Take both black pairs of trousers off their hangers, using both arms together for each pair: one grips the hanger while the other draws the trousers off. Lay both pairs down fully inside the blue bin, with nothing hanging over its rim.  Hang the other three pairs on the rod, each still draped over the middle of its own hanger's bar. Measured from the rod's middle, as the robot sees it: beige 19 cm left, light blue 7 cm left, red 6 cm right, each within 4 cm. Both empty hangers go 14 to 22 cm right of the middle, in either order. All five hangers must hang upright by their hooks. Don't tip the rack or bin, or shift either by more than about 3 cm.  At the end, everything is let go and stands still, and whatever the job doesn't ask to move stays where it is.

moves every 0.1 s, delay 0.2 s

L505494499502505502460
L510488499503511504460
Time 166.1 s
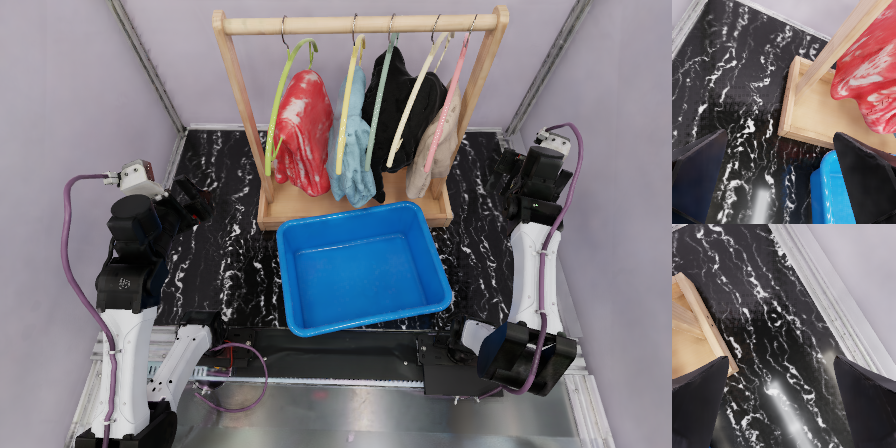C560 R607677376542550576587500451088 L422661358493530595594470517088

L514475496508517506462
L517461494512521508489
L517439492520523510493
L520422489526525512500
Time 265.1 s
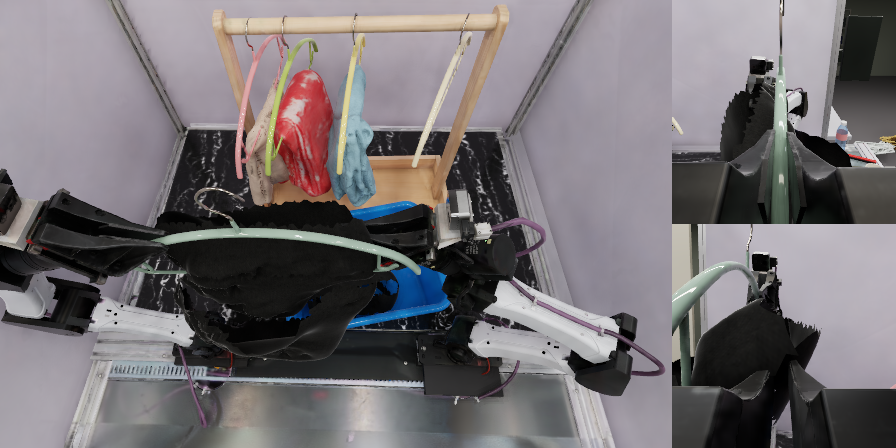C560 R502610311422437499504494600010 L449596300590457497496500400011

R493508523493507495491 L501509490500507502490
R493508524493507495491 L502510489500507502490
R493508526492508495491 L502512489500508502490
R493508526492507495492 L501512489500508502490
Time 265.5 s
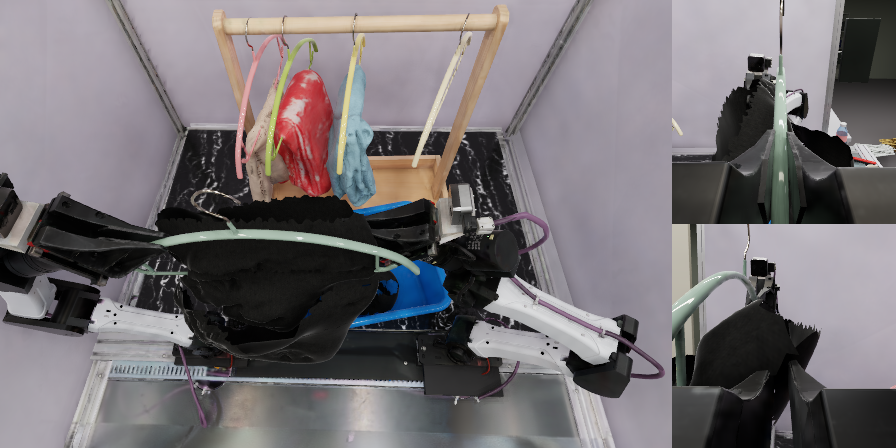C560 R503608312423437499504494600010 L448597300590457496496500400011

R494507527492508495492 L501513488500509502490
R495507526492508496491 L502511489500508503490
R496506526492509497492 L502512489500508503490
R496507527491509497492 L502511489500508503490
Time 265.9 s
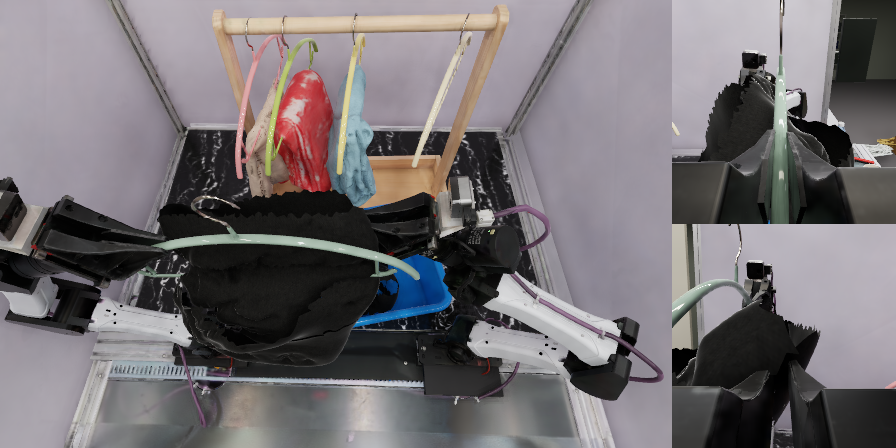C560 R503607314422438501505495600010 L448599299590456495494500400011

R496507529491509496492 L502513489500508503490
R496507531490509496492 L502512488500508503490
R496508532490509496492 L501511488500508503490
R494511528490508496492 L501509489500508502490
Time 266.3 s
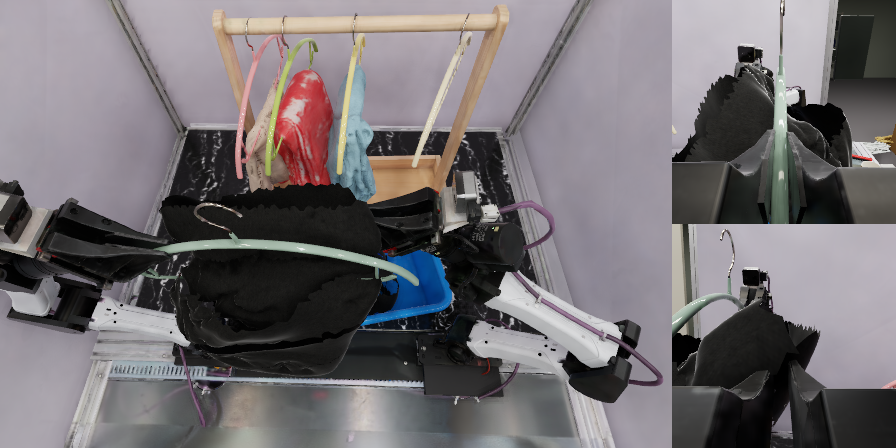C560 R504606315422437502506495600010 L448600299590456494493501400011

R493513527489507495492 L501509489500508502490
R494513527489507495492 L501509489500508502490
R495512529488508495492 L501508489500508502490
R496512530488508496492 L501507489500508502490
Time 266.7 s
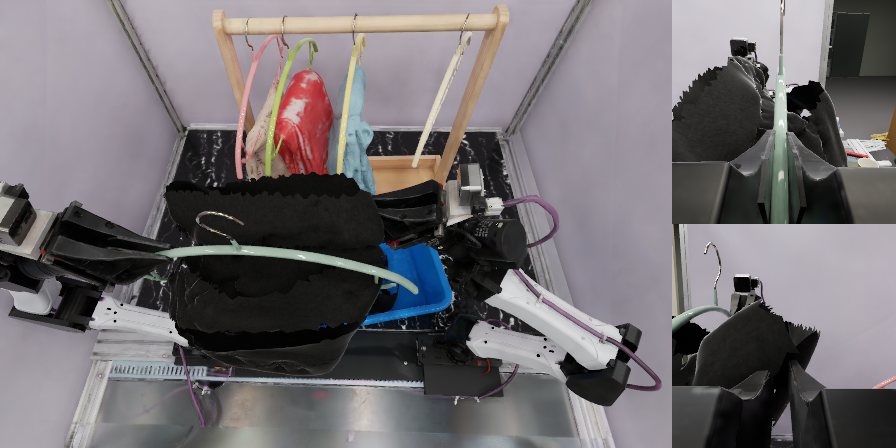C560 R505604318423437505509497600010 L448602298590457491491501400011

R495513530487507496492 L500507489500508502490
R494514528487507496492 L500507490500507502490
R495514529487507496492 L500507490500507502490
R495514529487507496492 L500507490500507502490
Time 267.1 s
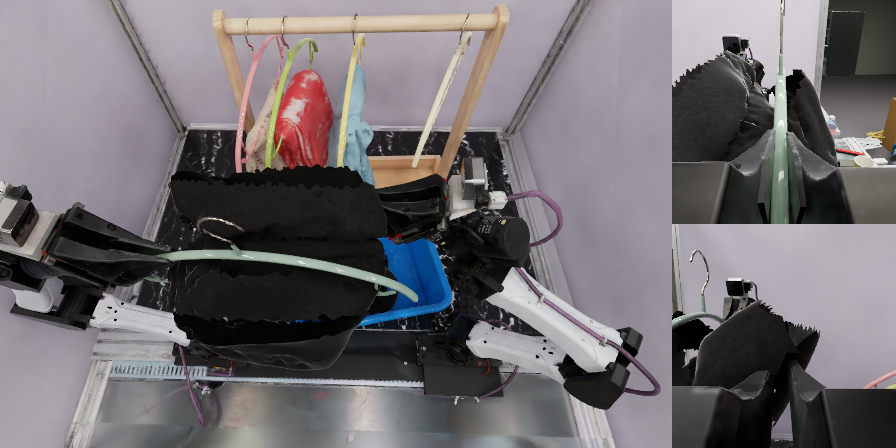C560 R506603320423436508511499599010 L448602298590457490489501401011

R497513531486507496492 L501507489500508502490
R497513531486507496492 L501507489500508502490
R498512531486507496492 L501508489500508502490
R497511528488507497492 L501508490500507502490
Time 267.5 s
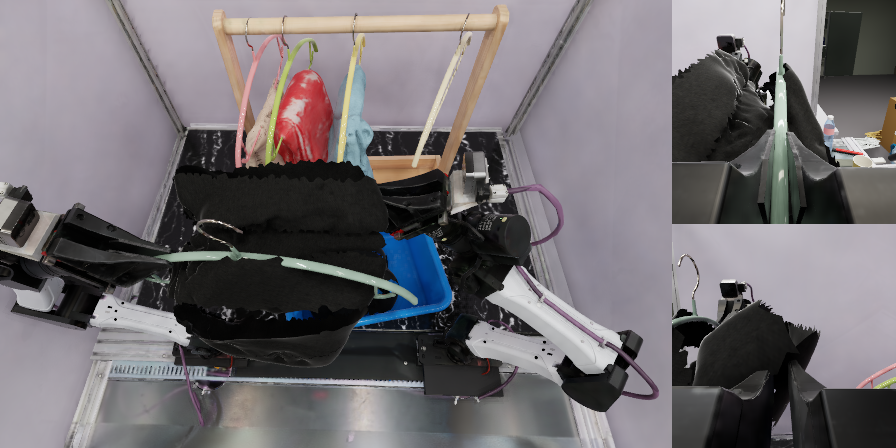C560 R507603322423437512512503599010 L448602297589456488487501401011

R499511528488507498492 L501509490500507503490
R499511529488508498492 L501508490500508503490
R500512531487508498492 L501508489500508503490
R500512531486508498492 L501508490500508503490
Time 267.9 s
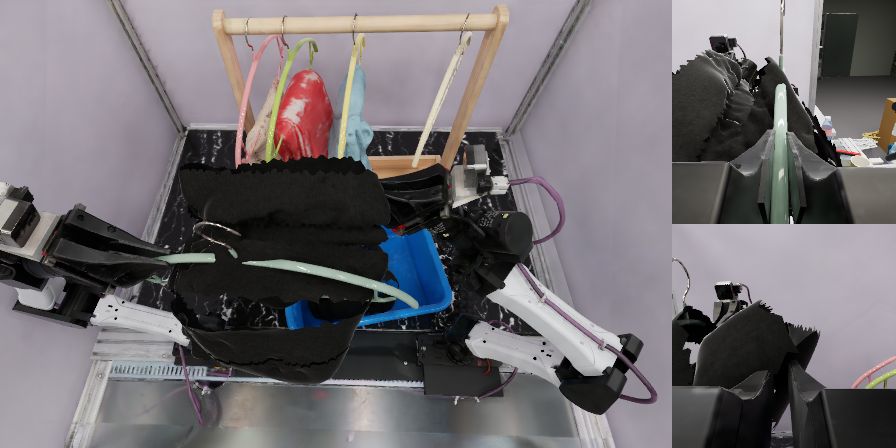C560 R508603324423438515513507599010 L448603297589456487486501401011

R500512531486508498492 L501508491500506503490
R498512528486507498492 L500507493500505502490
R499512529486507498492 L500506494500504502490
R499513530485507498492 L499505494500504502490
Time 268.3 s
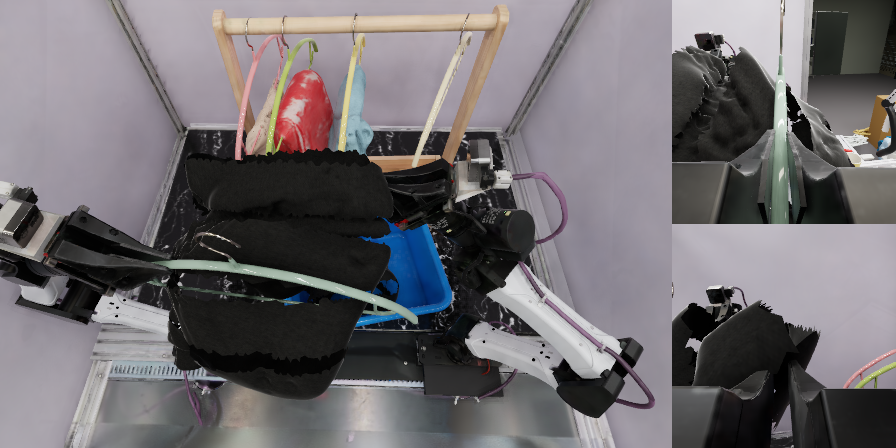C560 R509603327424438518516509598010 L448603295589457483482501402011

R500514531484507498492 L499504494500504501490
R500515532484507498492 L499504495500504501490
R500515532484507498492 L500504496500503501490
R499515529485506498492 L500503498
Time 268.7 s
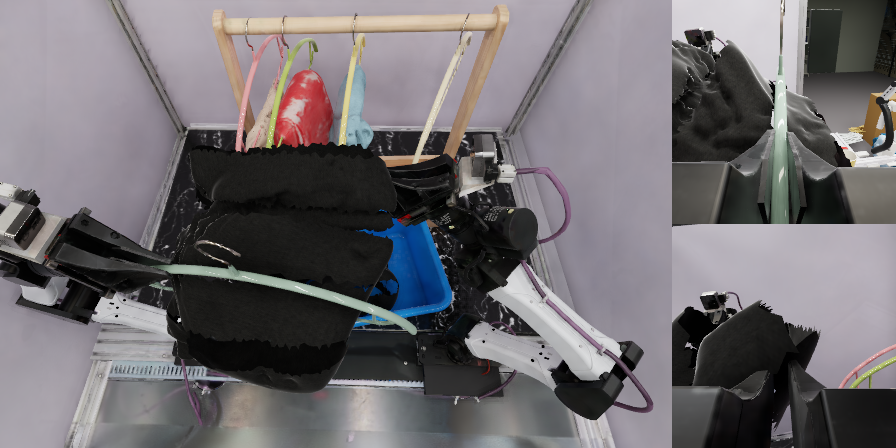C560 R511602329425438522518513598010 L448604294588457480478501402011

R499514528485506498492 L501502499
R499515528485506498492 L501502499500501501490
R501514530484506498492 L501503499
R502514531484506499492 L501503499500502501490
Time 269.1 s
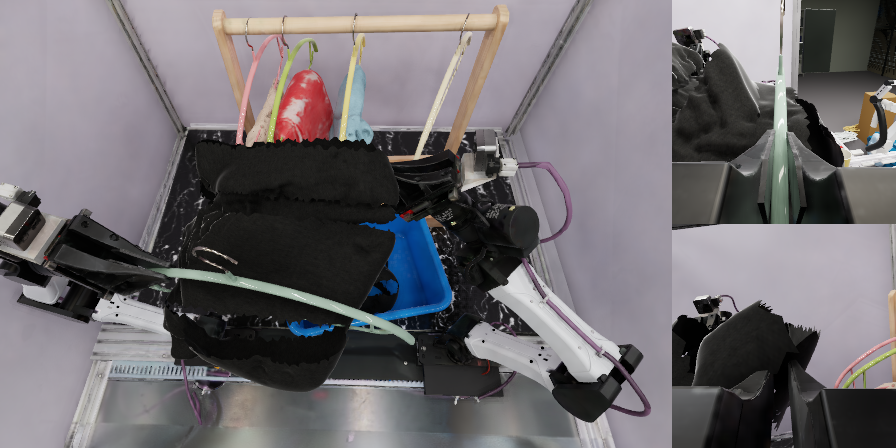C560 R512602331425438525519516597010 L448604293588457479477501403011

R502514531483506499492 L501503498
R500514527485505499491
R500514527485505499491
R501514528485506500491 L499500500500501500490
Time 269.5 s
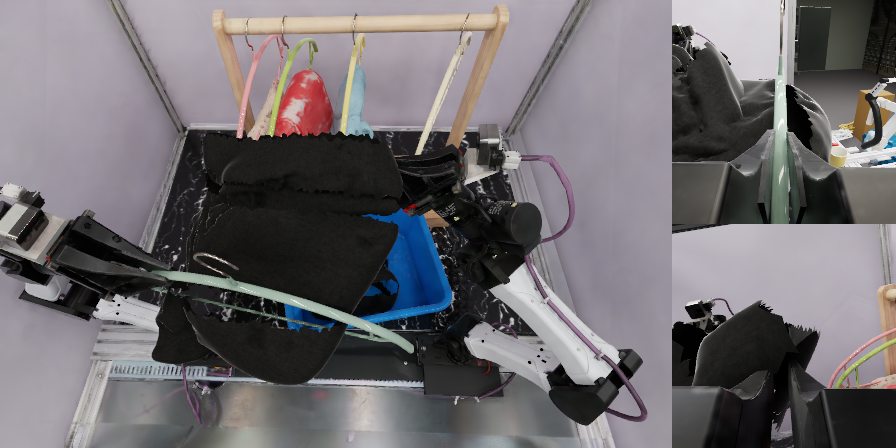C560 R513602334426439529521521596010 L448605293588458476474500403011

R502515530484506500491
R502515531484506500491
R503515531483506499491 L499500501
R501515528485506499491
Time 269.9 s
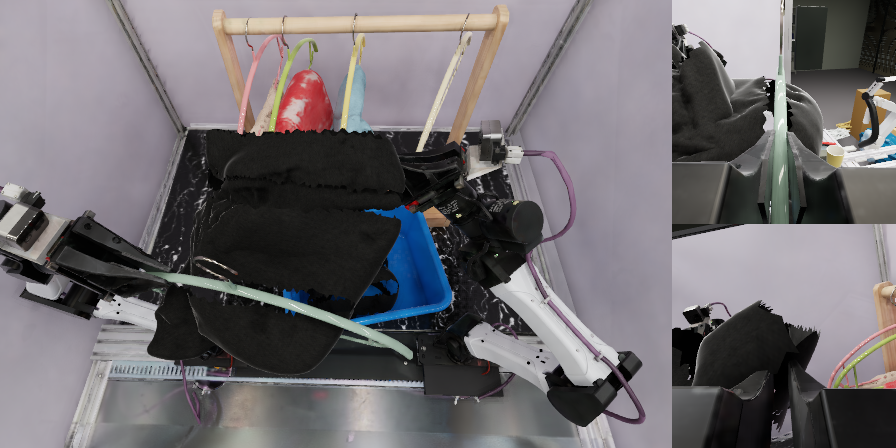C560 R515602336427440533521525594010 L448605292587458475472500404011

R501515527485506499491 L500500500500500500490
R501516527485505500491
R502516529484505500492 L500500499500502500490
R504515529484505500492
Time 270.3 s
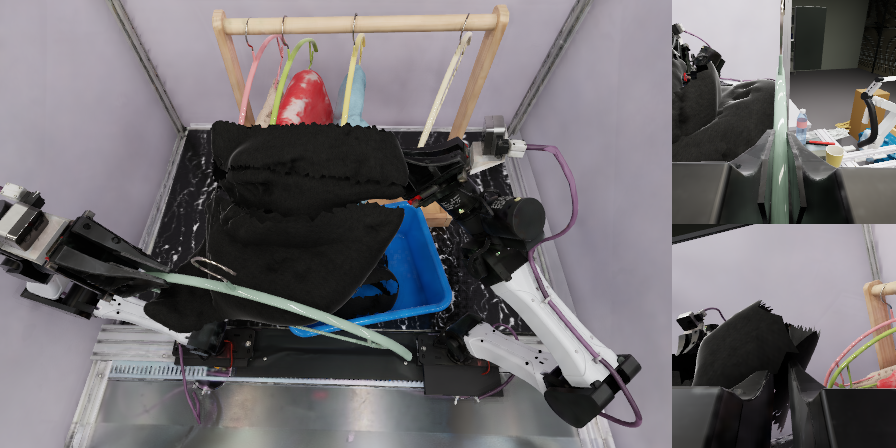C560 R516602338428441537523529593010 L448605292587458475472500404011

R504514528484505500492
R503512524486504501492 L500500500
R504510521486504502492 L500500500500500500490
R504510520486503502492
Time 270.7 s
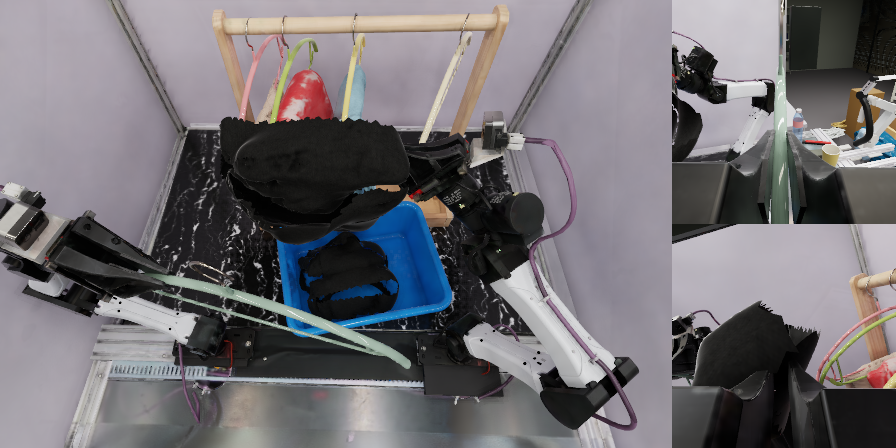C560 R517603342429443542526534590010 L447605291587458473470500405011

R505510522486504502492 L500500499500501500490
R506510524486504502492
R506510524486504503492 L500500498500502500490
R504512523487504502492
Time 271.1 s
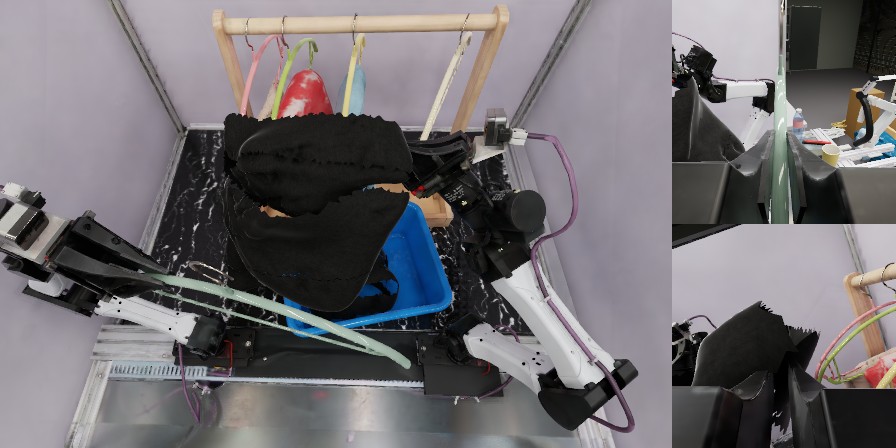C560 R518603344430444545526539589010 L447605291587458472470500405011

R501513521487503501492
R500512518489503501492
R501511517489503501492
R501510516490503501492
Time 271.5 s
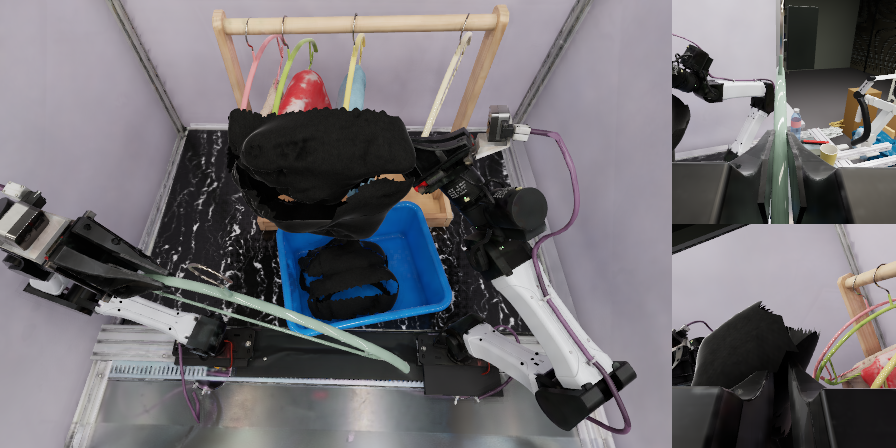C560 R519603346432445547527542587010 L447605291586458471469500405011

R501510515490503501492
R501509513492503501492
R501507511494503501492
R501504507497502500492
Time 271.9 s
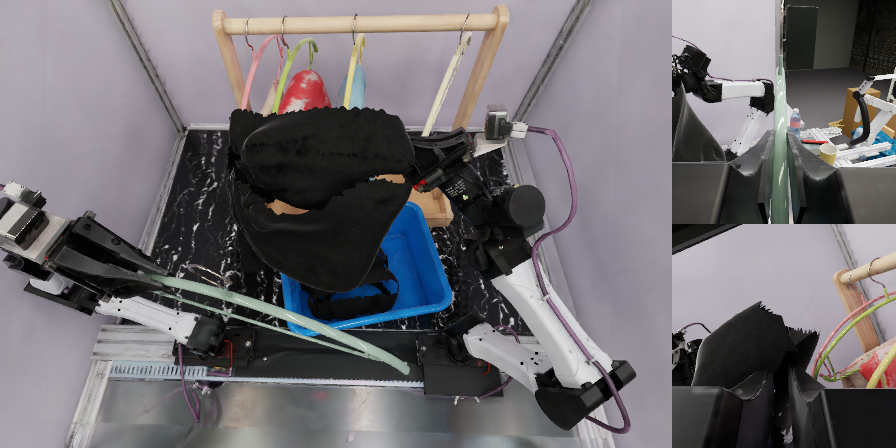C560 R519604347432447550527546585010 L447605291586458471468500405011

R501503504
hold
R499500497
R498499496
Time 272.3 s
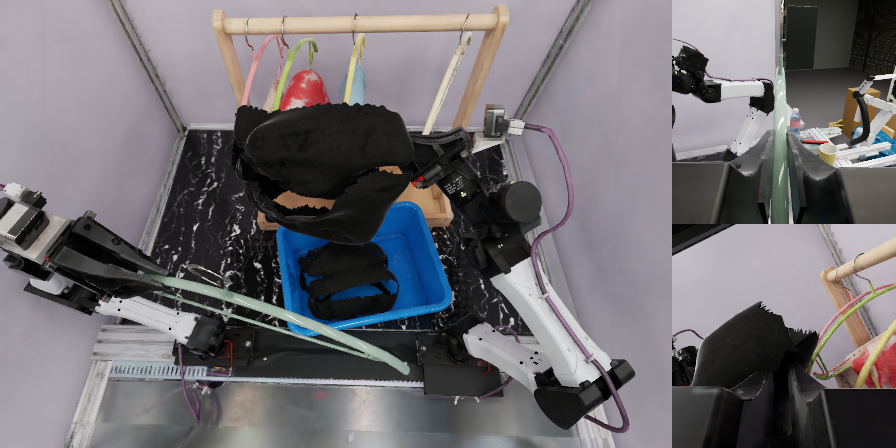C560 R520606351434449556530550581010 L447605291586458471468500405011

R498499495
R498499496
R498499496
R499499496
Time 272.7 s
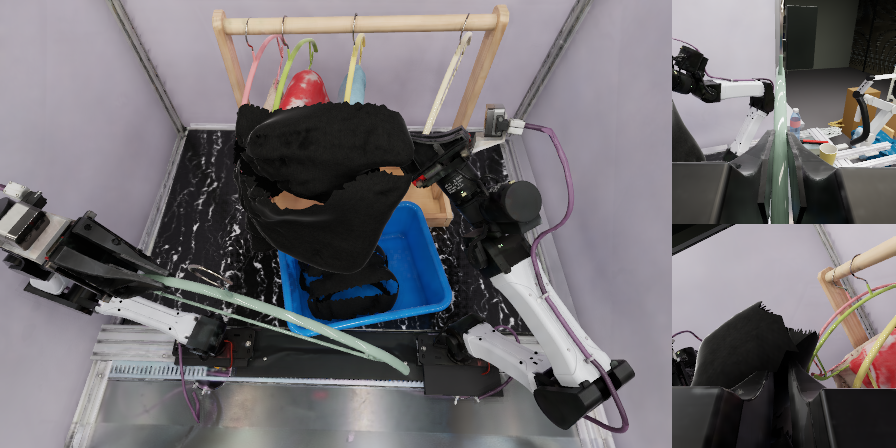C560 R520606351435449556530550581010 L447605291586458471468500405011

R499499496
R500499497
R500499498
R500499498
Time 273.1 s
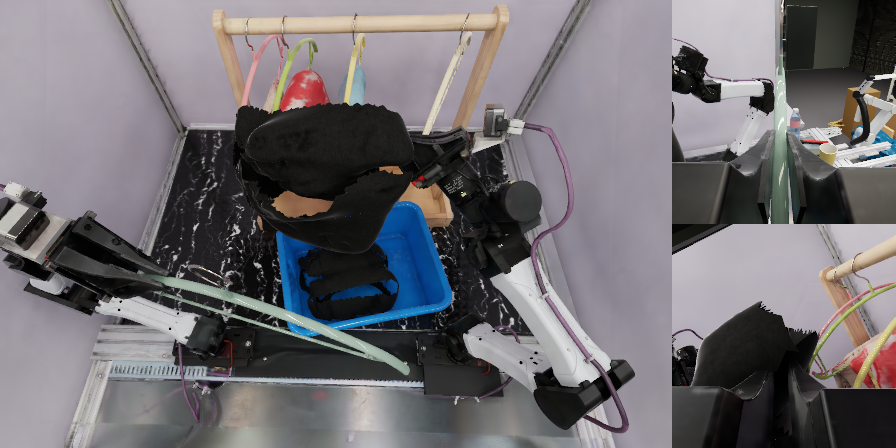C560 R520606350434449555529550581010 L447605291586458471468500405011

hold
hold
hold
hold
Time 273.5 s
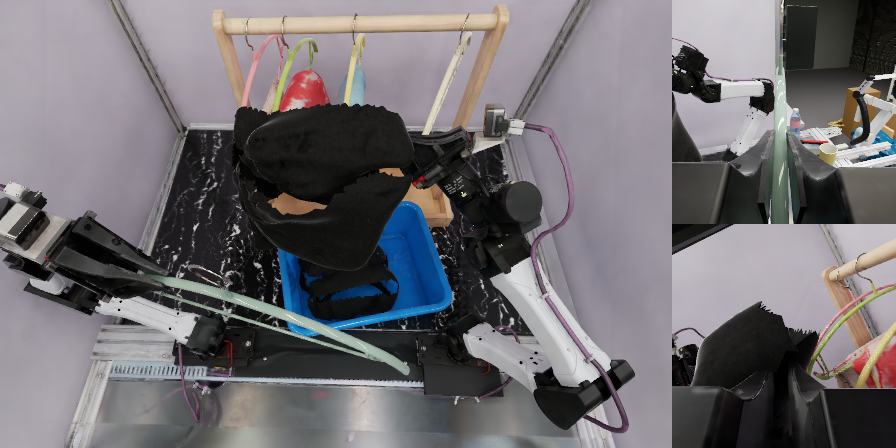C560 R520606350433449554529549582010 L447605291586458471468500405011

hold
hold
hold
hold
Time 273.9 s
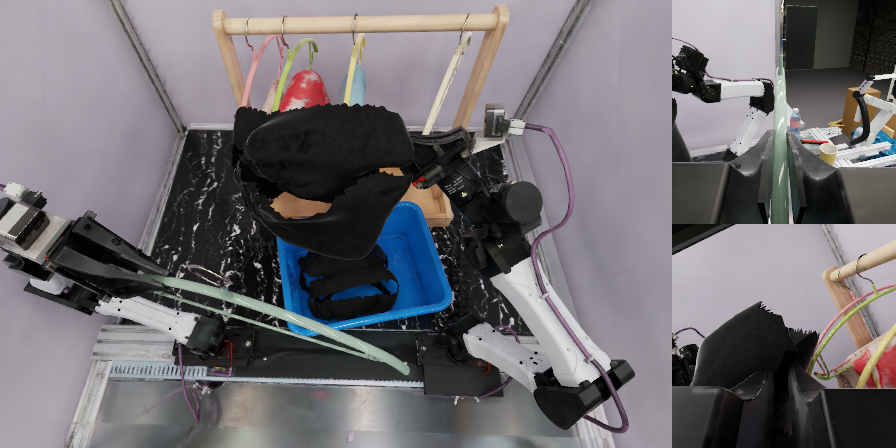C560 R520605350433448554529549582010 L447605291586458471468500405011

hold
hold
hold
R500501502
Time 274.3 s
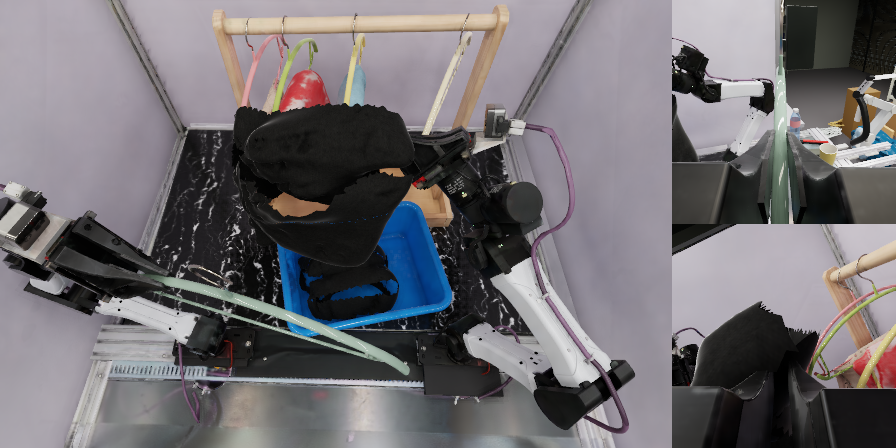C560 R520605350433448554529549582010 L447605291586458471468500405011

R500502502
R500502502
R499502501
R499501501
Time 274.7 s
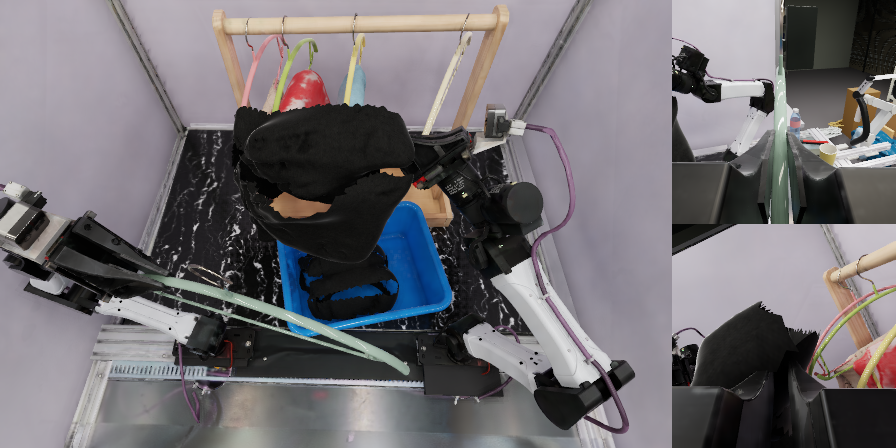C560 R520605349433448554529549582010 L447605291586458471468500405011

R500501501
R500501502
R500501502
R500501501
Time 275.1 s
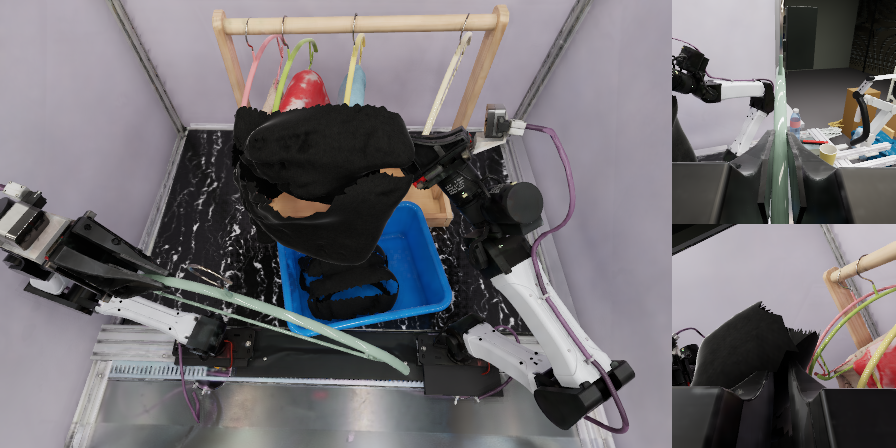C560 R520605349433448554529549582010 L447605291586458471468500405011

R500501502
R500501502
R500501501
hold
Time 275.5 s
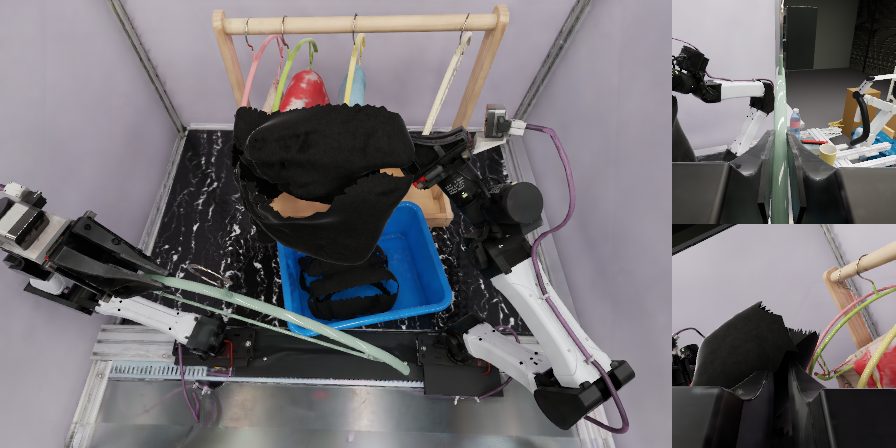C560 R520605349433448554529549582010 L447605291586458471468500405011

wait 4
R502502494500494502492
R504503486500487504492
R511511480499481505492
R517515473500477505492
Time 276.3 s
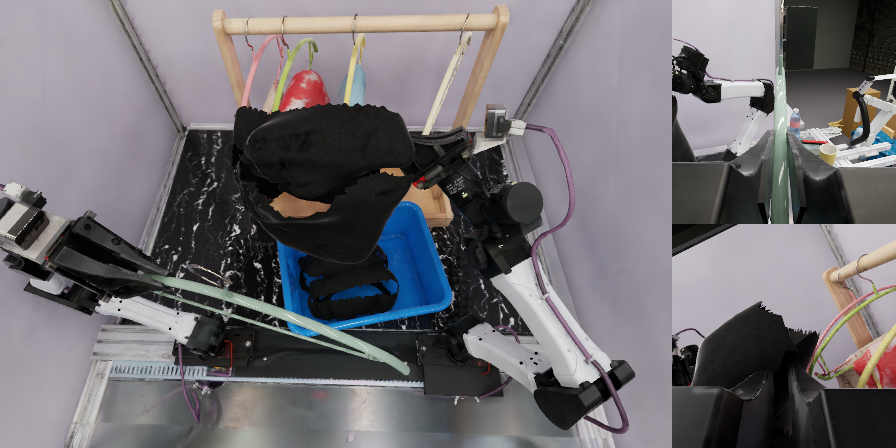C560 R521606350433448554527550582010 L447605291586458471468500405011

R523526470499476503492
R526535467498475500492
R523547472495477498492
R519556478492479496492
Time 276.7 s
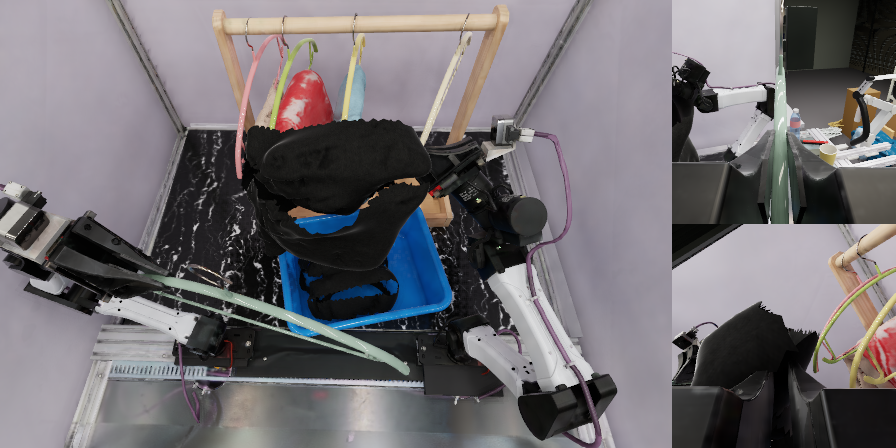C560 R528614349430447548515555582010 L447605291586458471468500405011

R512563485489482495491
R509566493487486495492
R505570500485491495492
R503573503484495494492
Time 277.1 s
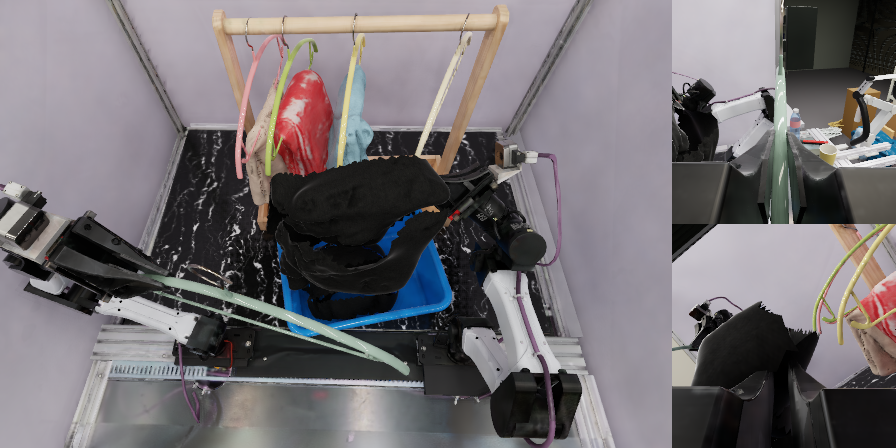C560 R536633345423452542504562578010 L447605291586458471468500405011

R500570506482497493492
R499567510481499492492
R499562518479500492492
R499563524476501492492
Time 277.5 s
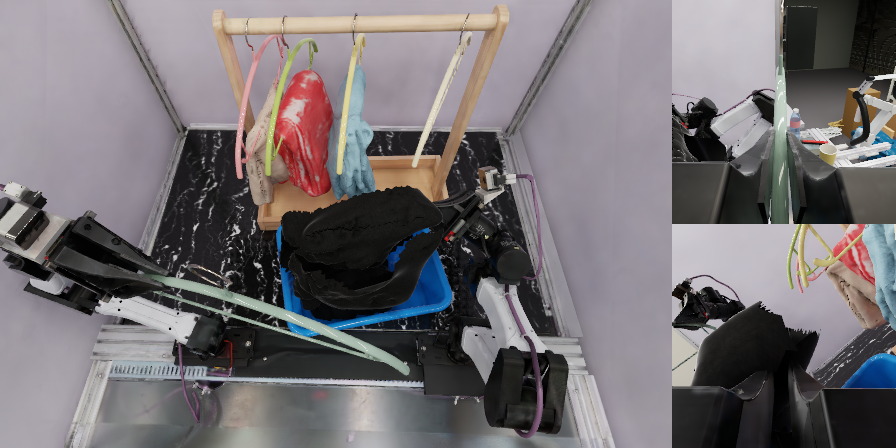C560 R536653345419463544505572569010 L447605291586458471468500405011

R500562531472503493492 L500500507500496500490
R500562534470505493492 L501500513500491500490
R499561528472504491492 L501498523500484500490
R498562522474503490492 L500497531500478499490
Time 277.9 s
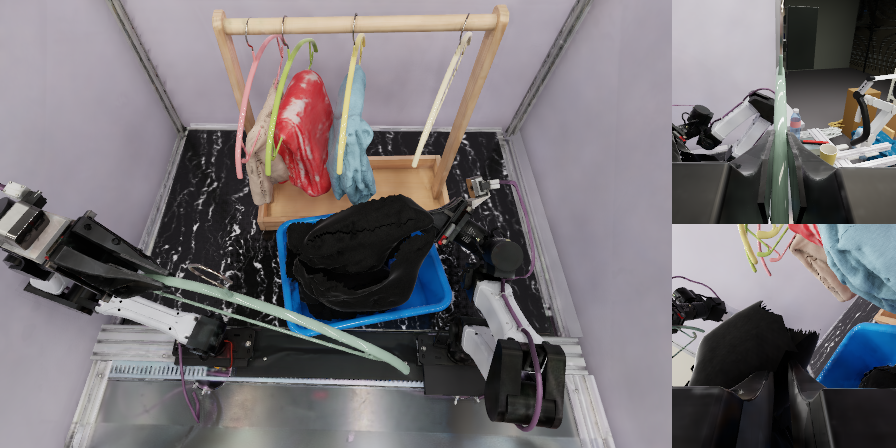C560 R537667351418476553510584554010 L447605292587458473470500405011

R496557513477501490492 L501494540501471498490
R495552507479500490492 L501492545501466497490
R495547504481500491492 L503489547501464495490
R495543502482500492492 L507488546500464494490
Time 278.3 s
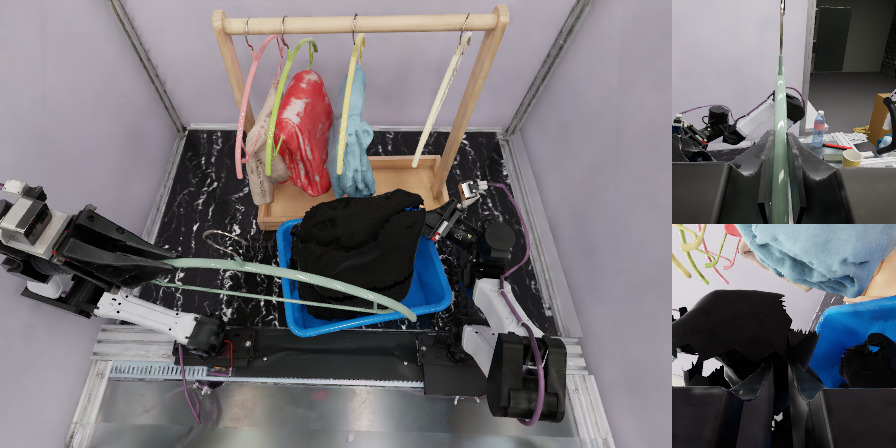C560 R537681357421493560518592534010 L449605300590458492490499400011

R496541503483501492492 L514490547501463495490
R497541504482502491492 L518491548501462495490
R498541505482503490492 L527495547501463497490
R498539506482503489491 L534499545500465498490
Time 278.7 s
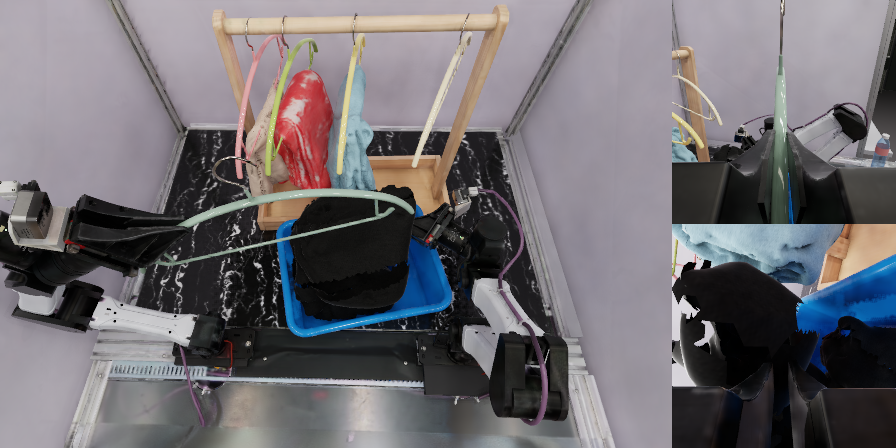C560 R537691359424507564524595518010 L452603313585453524525497403011

R498537507485503487491 L535498536501472497490
R498538506486502485492 L532496528502478496490
R496532502490499486492 L534494534502476493490
R494524500492497489491 L538494542502472492490
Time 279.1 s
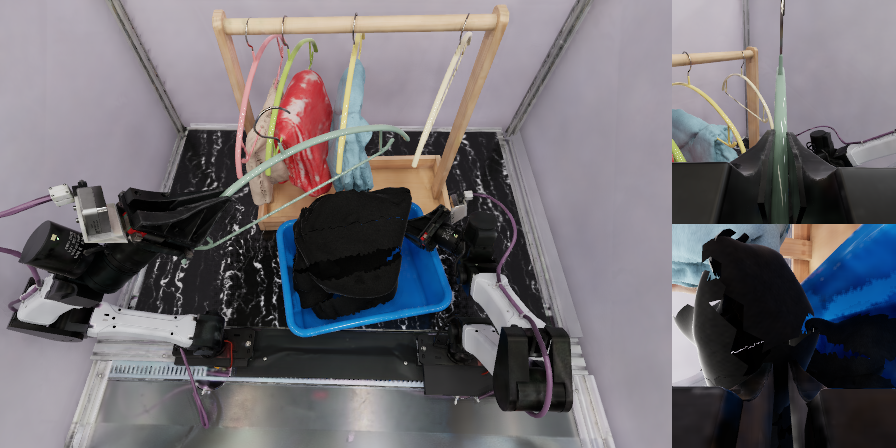C560 R537700363430523568531595499010 L465605324575454548552498415011

R494516497495496492491 L549500549502471494490
R494512494496495494491 L559507550502474497490
R495510492497494496531 L561511549502478499490
R494510491497494496531 L557509549502481498490
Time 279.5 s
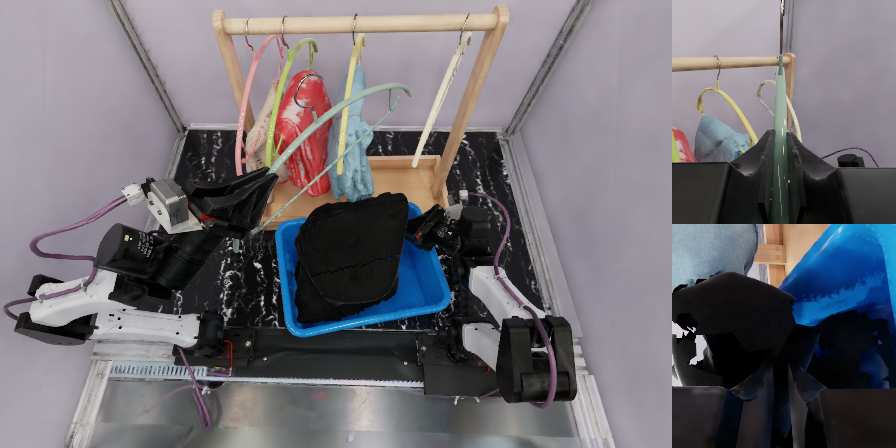C560 R537703365434531568536593493010 L483607336560452565572496431011

R494508491498493497528 L552505549502484497490
R493505492498493498500 L548498550503486496490
R499506491498493494500 L544487551504489494490
R505506491499494490500 L544485552504490494490
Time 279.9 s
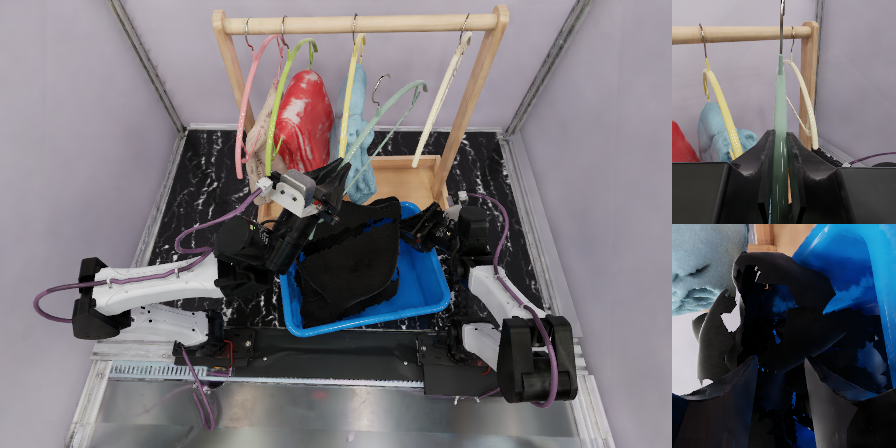C560 R537706365435535567540591491039 L509620351552459575583503444011

R515501492501494484500 L546488554503493496490
R524499491502495480500 L548491556503495498490
R530485493503494478500 L540491553502497499490
R533475494504494477500 L534488549
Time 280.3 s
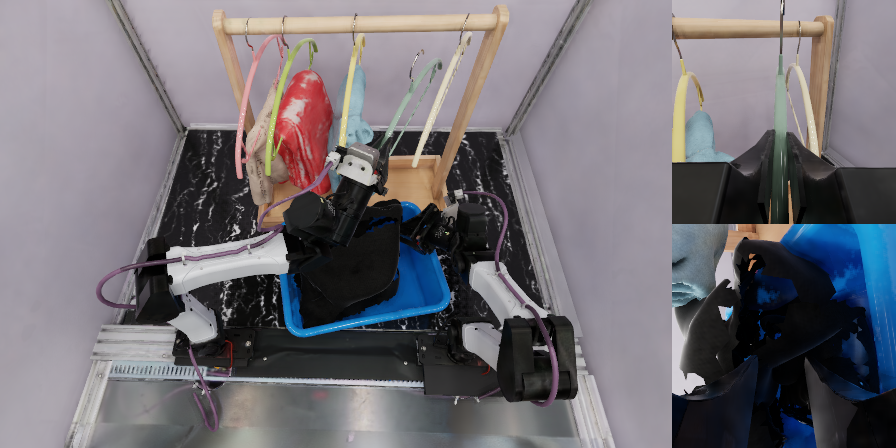C560 R539707363436544563552585493039 L527622368543457580589502454011

R532460498505495480500 L520484537503501499490
R531450499505496483500 L511482529503501499490
R536449493507502483500 L504484517502502500490
R540452487508507482500 L502486509502503500490
